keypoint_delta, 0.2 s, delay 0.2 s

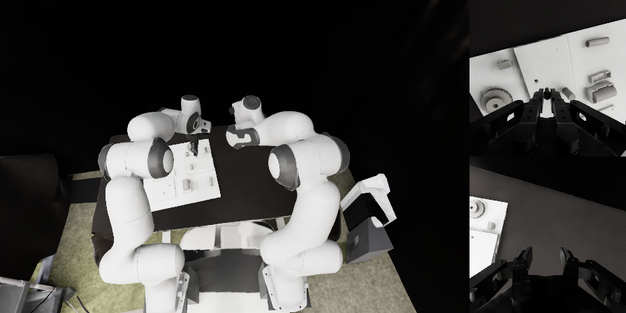R 20 1011 819, -13 94 32, 92 0 39, 44. L -214 1102 757, -4 98 -22, -2 -22 -98, 12. Camera 1194, 0 83 55, 100 1 0

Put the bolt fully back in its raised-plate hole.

R500500500496500498504500502 L504532514502501506501497483
